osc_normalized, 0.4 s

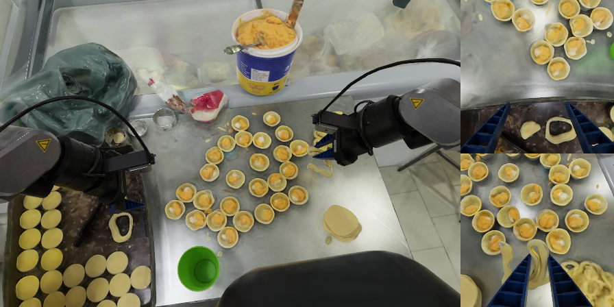R 415 -238 96, 13 46 -88, 96 -27 0, 22. L 379 220 101, 2 -41 -91, -99 -12 4, 80. Camera 143 28 755, 41 -6 -91, -14 -99 0

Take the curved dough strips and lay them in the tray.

[-0.081, 0.580, 0.243, 0.751, -0.157, 0.158, 0.61, -0.046, -0.575, 0.155, -0.827, -0.077, -0.068, -0.66]
